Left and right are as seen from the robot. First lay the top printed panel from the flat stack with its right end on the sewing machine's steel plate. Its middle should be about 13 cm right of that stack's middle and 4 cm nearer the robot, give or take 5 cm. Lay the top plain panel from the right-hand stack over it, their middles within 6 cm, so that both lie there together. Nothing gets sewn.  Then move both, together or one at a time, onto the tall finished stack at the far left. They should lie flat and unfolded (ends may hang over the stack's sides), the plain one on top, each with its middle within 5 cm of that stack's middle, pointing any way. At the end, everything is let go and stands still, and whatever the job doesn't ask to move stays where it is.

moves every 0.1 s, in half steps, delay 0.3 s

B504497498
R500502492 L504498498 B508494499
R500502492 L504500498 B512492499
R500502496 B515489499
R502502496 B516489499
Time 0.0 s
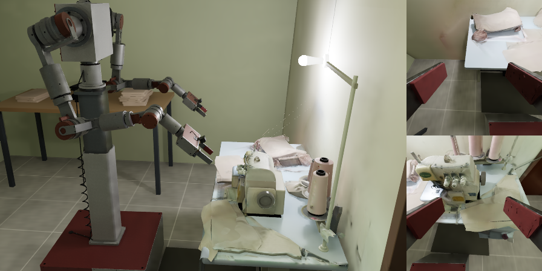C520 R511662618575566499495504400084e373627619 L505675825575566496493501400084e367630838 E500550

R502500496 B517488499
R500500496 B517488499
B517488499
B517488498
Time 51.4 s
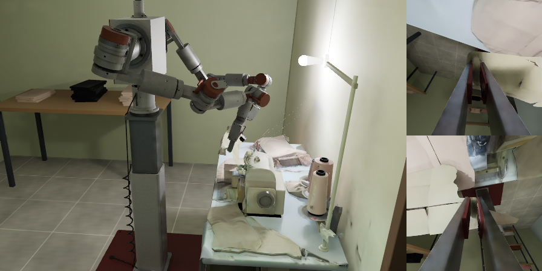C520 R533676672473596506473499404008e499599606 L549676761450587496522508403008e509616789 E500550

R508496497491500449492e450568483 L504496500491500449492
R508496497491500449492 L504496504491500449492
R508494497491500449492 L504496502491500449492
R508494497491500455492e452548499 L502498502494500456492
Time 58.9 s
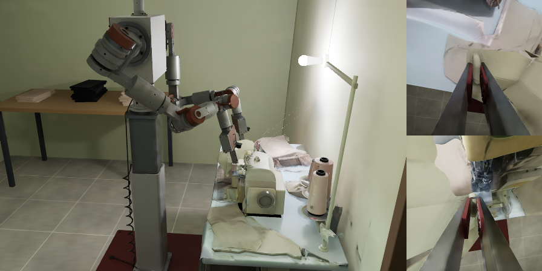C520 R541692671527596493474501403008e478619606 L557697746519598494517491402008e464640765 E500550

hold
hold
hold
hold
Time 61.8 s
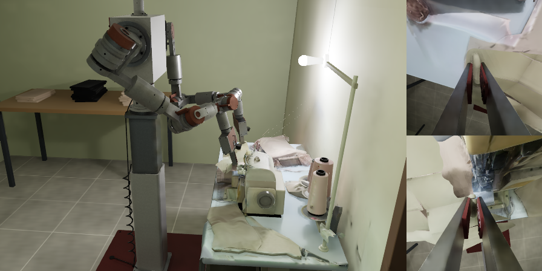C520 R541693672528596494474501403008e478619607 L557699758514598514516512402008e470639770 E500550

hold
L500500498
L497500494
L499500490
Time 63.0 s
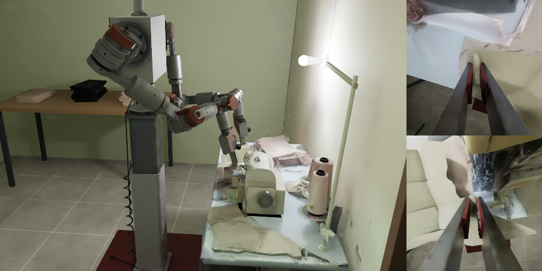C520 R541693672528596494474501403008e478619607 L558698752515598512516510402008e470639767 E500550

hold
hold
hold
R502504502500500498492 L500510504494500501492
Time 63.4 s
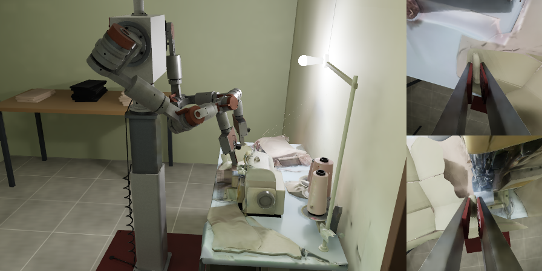C520 R541693672528596494474501403008e478619607 L557698752515598510517507402008e469639768 E500550

R502506500 L499518508488500499492
R500512500499500494492 L502534518478500498492
R502518500499500492492 L500550524468500499492
R502518500497500494492 L503556528462500498492
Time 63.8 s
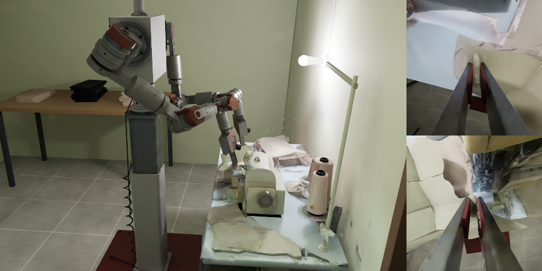C520 R541694671529596493474501403008e477620607 L557699751515599506516504401008e469639770 E500550

R502514500497500494492 L503560526459500496492
R500508500e480510506 L500554520466498497492
R500506500e480510506 L499546512470498497492
R498504500 L501532508478498498492
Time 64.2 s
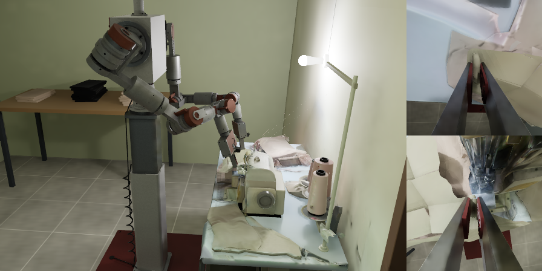C520 R542697671533594492474501403008e476621607 L558710755517597481514478403008e464639778 E500550

L500520504486498499492
L500508498
L499500494500500500492
L499496486506500501492
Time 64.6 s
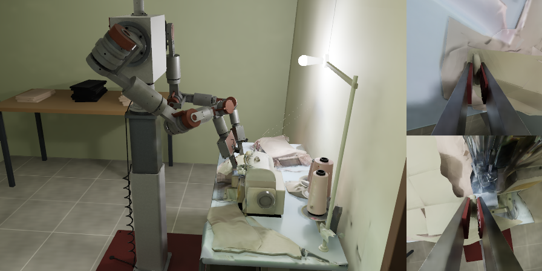C520 R542698672535594492474501403008e473622608 L558719758519591462515459410008e462639785 E500550

L498492480508500501492
L498490476508500501492
L498490476508500501492
L498494482506502501492
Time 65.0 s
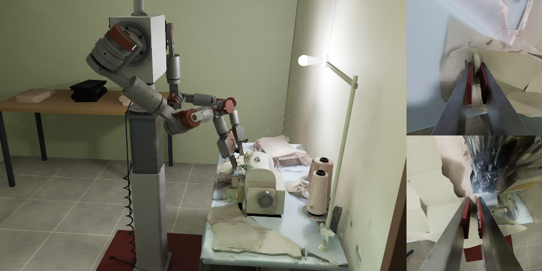C520 R541698672534594492474501403008e473622608 L558719757519591464516461409008e462639784 E500550

L499496486
L499498492
hold
hold
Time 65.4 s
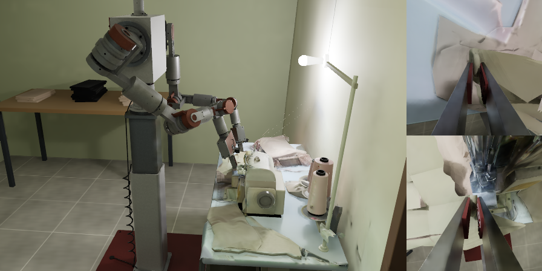C520 R541698671534594492475500403008e473622608 L558717753518593469516466407008e462639781 E500550

hold
hold
hold
hold
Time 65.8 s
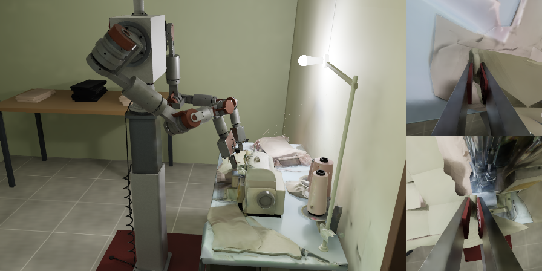C520 R541698671534594492475500403008e473622608 L557717753518593469516466407008e462639780 E500550

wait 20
R500498500 L498494504502500500492
R500496500 L499484510504500500492
R500492500 L502468516508500501492
R500488500 L502456522510500501492
R500486500 L502448526516500502492
R500486500 L501444528520500504492
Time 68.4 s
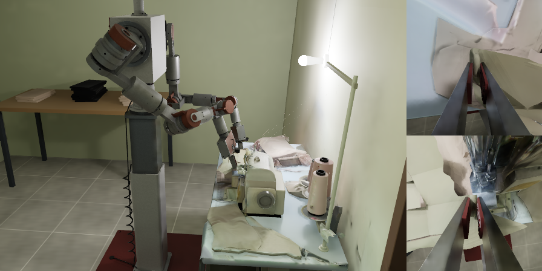C520 R541698671534594492475501403008e473622608 L557714753518594470516467407008e462639780 E500550

R500490500 L502448524526500503492
R500492500 L504454520530500503492
R502492498498500498492 L503454514533502505492
R502494498496500500492 L503456508533502505492
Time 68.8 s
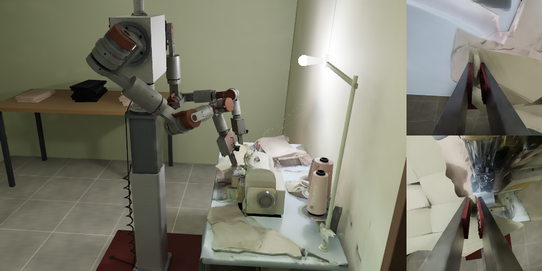C520 R541695672534594492474501403008e474622608 L556703759515597483517481403008e464639781 E500550

R500496500492500503492 L504458504533500505492
R500498500492500501492 L504460500535500505492
R500496502494498501492 L504460498535502505492
R500498500492500503492 L502462498533502505492
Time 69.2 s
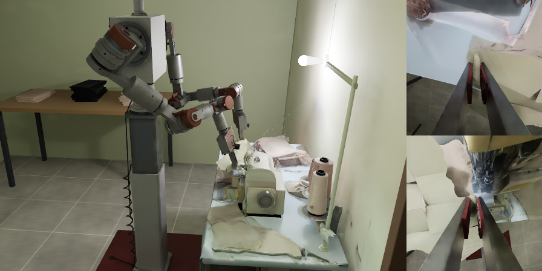C520 R541693672534594490474499403008e475621608 L557693761511599507517505402009e472638777 E500550

R502498500494500503492e559504486 L501466494529500505492
R506500497494498501492e535524493 L501474492524500504492
R502500500 L503478490520502502492
L503480490516502502492
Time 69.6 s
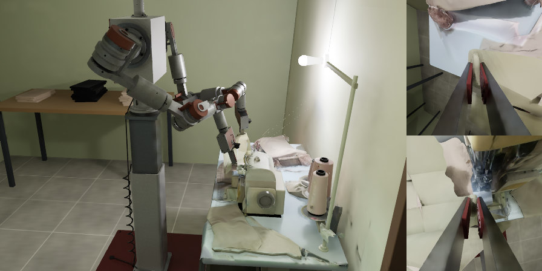C520 R541693672532594486474494404008e481618609 L557685760508595531515530406008e481637770 E500550

L501478492516500502492
R502498500496500500492e518524498 L499480492516500502492e534522479
R500496500e522520498 L501486488512500503492e530524481
Re520530498 L501494486510500501492e530532481
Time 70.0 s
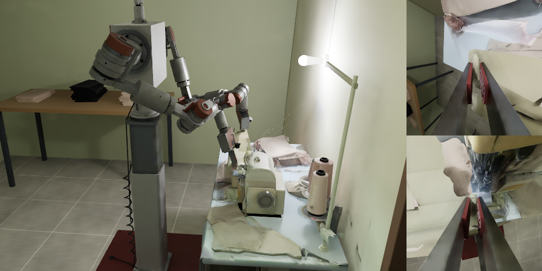C520 R541693672532593485475493403008e487620608 L557680759505589545515544411008e489640765 E500550

R500498500 L501498486508500501492
R500490500 L500504484506502501492
R498482500 L498502484
R500482500 L499504486504500500492
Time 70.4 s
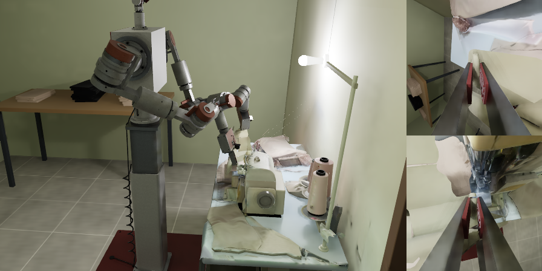C520 R541694672532593483475491404008e489623607 L557677757504584554514553416008e494643761 E500550

R500486500e496502502 L499502490
R500486500e496502502 L499500494
R498488500
R500492500
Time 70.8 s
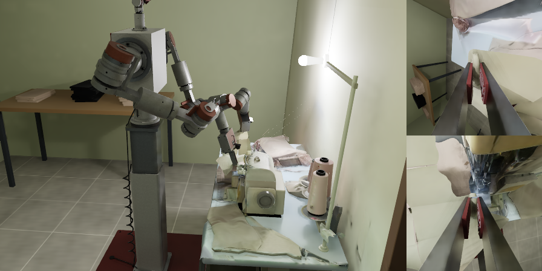C520 R541693671532593483475491404008e491623607 L557677753504583556513555418008e495643759 E500550

R500492500
R500492500
hold
Re494506503
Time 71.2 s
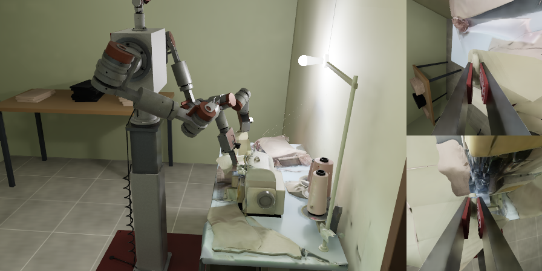C520 R541693671532593483475491404008e491623607 L556677753504583556513555418008e495643758 E500550

Re492506503
Re492506503
Re492508503
R500502500 L500510496
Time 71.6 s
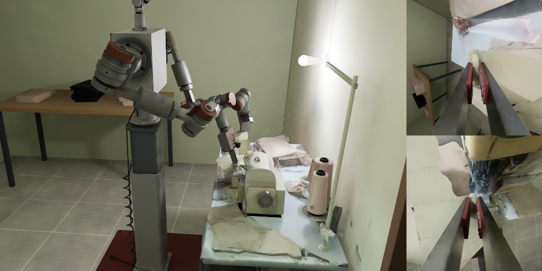C520 R541692671532593483475491404008e491623607 L556677753504583556513555418008e495643758 E500550

R500504500502500500492 L499518494496500500492
R500506500e476524500 L499534490492500501492
R500510498504500500492e468532501 L499546486490498499492
R498514500506500499492 L498558482486498499492
R500514500506500497492 L498568480484500500492e481512514
R500514498506500497492e472528497 L496570480484500498492e480512520
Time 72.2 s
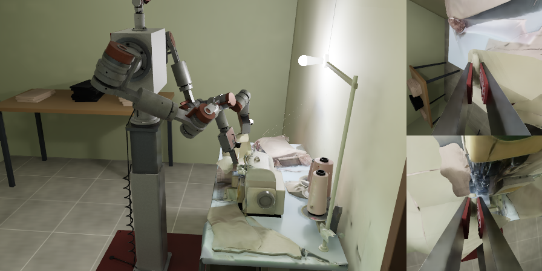C520 R541692671533593484475492404008e489625607 L557682751505584554514553416008e493644758 E500550

R500514498506500499492e466530499 L496568482482500498492
R496514500 L496564480480500498492
R498512500504500500492 L496560480478500498492
R500510500 L498556482476500496492
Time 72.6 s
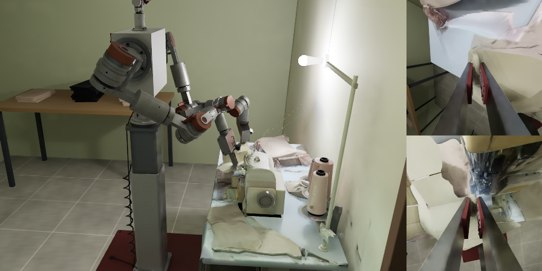C520 R541695671534593488475497403008e485630605 L557696746506590543515541410008e489647760 E500550

R500510498504500500492e480516498 L497554486476500496492
R500508498e478516500 L497548488478500498492
R498508500 L497542490480500498492
R498504502 L497534494482500496492
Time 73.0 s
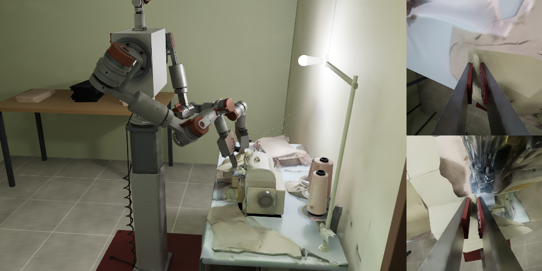C520 R541697671534593491475500403008e482632604 L556709742508596526515525404008e482650763 E500550

R500504500 L498532496484500498492
L498528498484500498492
L498522498486500497492e484504524
L498516498492500499492
